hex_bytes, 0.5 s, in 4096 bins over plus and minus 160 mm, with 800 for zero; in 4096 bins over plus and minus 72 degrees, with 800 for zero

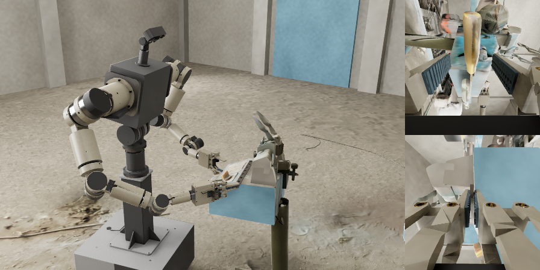R 130 759 1487, 91 0 42, 0 100 0, 4. L 110 871 1920, 64 -3 -77, 1 -100 5, 57. Camera 1634, 0 34 94, 100 0 0

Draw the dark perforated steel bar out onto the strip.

7F1846896800800800BBD8018065BD806801801000
